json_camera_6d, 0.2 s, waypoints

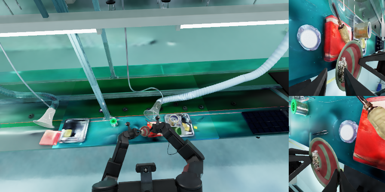R 53 294 1186, -64 35 69, 77 31 56, 3. L -42 310 1188, 70 1 71, 61 -53 -59, 26. Camera 1228, -2 -63 -77
{"right": {"position": [0.053, 0.294, 1.186], "rotation": [0.014, -0.883, 0.470, 0.771, 0.309, 0.556], "gripper": 0.003}, "left": {"position": [-0.042, 0.310, 1.188], "rotation": [-0.376, -0.846, 0.378, 0.608, -0.533, -0.588], "gripper": 0.026}}

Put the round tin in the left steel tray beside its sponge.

{"right": {"position": [0.052, 0.295, 1.187], "rotation": [0.015, -0.882, 0.471, 0.772, 0.310, 0.556], "gripper": 0.000}, "left": {"position": [-0.040, 0.311, 1.187], "rotation": [-0.379, -0.842, 0.384, 0.604, -0.539, -0.587], "gripper": 0.000}}
